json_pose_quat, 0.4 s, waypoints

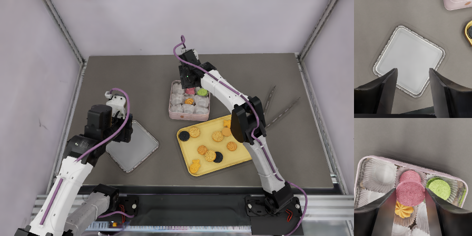R 521 -6 82, 62 10 -78, 17 -99 1, 43. L 238 241 197, 73 -19 -66, -25 -97 0, 50. Camera -159 13 965, 49 4 -87, 1 -100 -4
{"right": {"position": [0.521, -0.006, 0.082], "rotation": [0.026, -0.940, -0.082, -0.332], "gripper": 0.043}, "left": {"position": [0.238, 0.241, 0.197], "rotation": [0.051, 0.903, -0.115, 0.411], "gripper": 0.050}}

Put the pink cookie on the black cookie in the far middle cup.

{"right": {"position": [0.525, -0.006, 0.063], "rotation": [0.030, -0.936, -0.082, -0.340], "gripper": 0.000}, "left": {"rotation": [0.051, 0.903, -0.115, 0.410]}}
